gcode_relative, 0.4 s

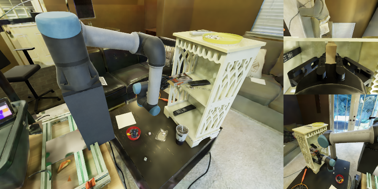R 615 116 415, 99 -15 -1, 1 0 100, 28. Camera -8 -514 907, 40 71 -58, 86 -51 -3

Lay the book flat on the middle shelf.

G91 G1 X0.9 Y-0.1 Z-0.3 A0.0 B0.0 C0.0 S0.0
